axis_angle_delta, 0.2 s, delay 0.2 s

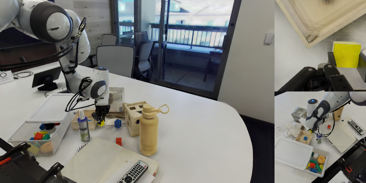R 619 70 45, 0 13 -99, 100 -3 -1, 33. Camera 7 -536 648, 78 45 -44, 50 -87 -1

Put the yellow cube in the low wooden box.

position: -1.0 1.3 5.7; rotation: 0.00 -0.02 1.00 25.6; gripper: 0.0
